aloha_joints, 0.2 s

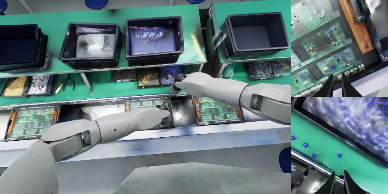R joints -46 -32 91 63 -70 -43 -13, 577 -186 39, 21 -1 -98, 56 -82 13, 12. L joints 36 21 -91 -80 101 37 -48, 366 -67 45, 3 -12 -99, -46 -88 9, 12. Torso joints -44. Base. Head -6 68. Camera 166 53 944, 38 -3 -92, -9 -100 0
[0.626, 0.372, -1.593, -1.401, 1.765, 0.650, -0.829, 0.14, -0.805, -0.561, 1.592, 1.096, -1.224, -0.749, -0.219, 0.14, -0.044, 0.000, 0.000, 0.000, -0.099, 1.185]

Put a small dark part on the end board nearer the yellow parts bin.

[0.676, 0.461, -1.606, -1.502, 1.730, 0.708, -0.812, 0.13, -0.777, -0.573, 1.517, 1.186, -1.319, -0.789, -0.351, 0.00, -0.044, 0.000, 0.000, 0.000, -0.099, 1.185]
